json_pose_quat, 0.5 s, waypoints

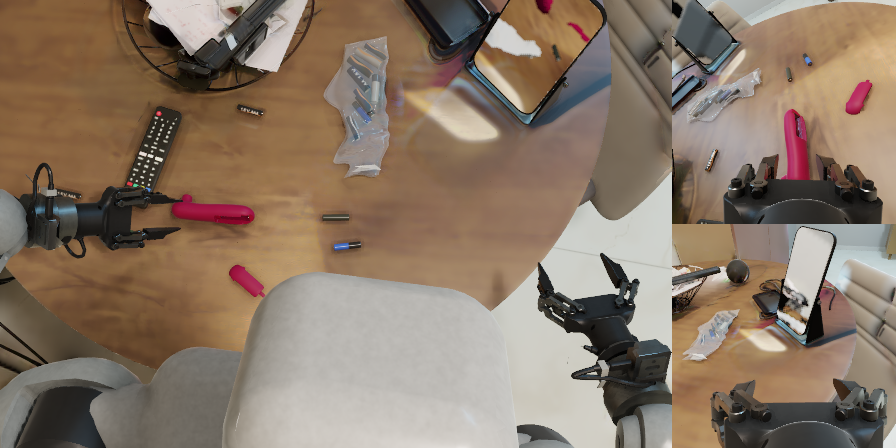R 298 -316 186, 79 25 -56, 28 -96 -3, 89. L 326 269 62, 30 -74 -60, -89 1 -45, 45. Camera 24 -21 1345, 24 3 -97, 12 -99 0
{"right": {"position": [0.298, -0.316, 0.186], "rotation": [0.079, -0.875, -0.119, -0.462], "gripper": 0.089}, "left": {"position": [0.326, 0.269, 0.062], "rotation": [0.129, 0.559, -0.698, 0.428], "gripper": 0.045}}

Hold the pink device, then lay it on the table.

{"left": {"position": [0.344, 0.250, 0.023], "rotation": [0.131, 0.557, -0.700, 0.427], "gripper": 0.044}}
